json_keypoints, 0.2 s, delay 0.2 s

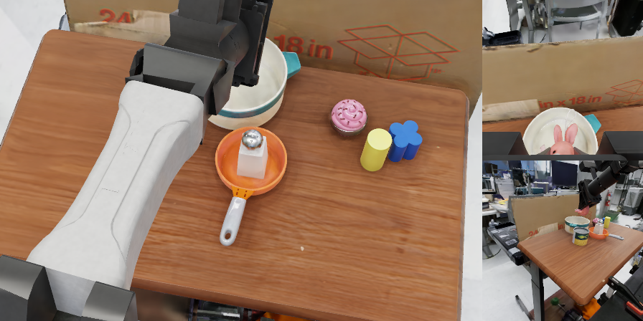R 631 -5 118, 80 -2 -60, -2 -100 0, 25. Camera 158 -144 798, 44 12 -89, 27 -96 0
{"arm": {"points": [535.5, -3.3, 190.5, 631.7, 17.2, 118.1, 630.8, -27.7, 118.1]}}

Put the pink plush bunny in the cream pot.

{"arm": {"points": [544.7, -0.6, 167.1, 640.6, 18.1, 94.8, 640.3, -20.5, 94.8]}}
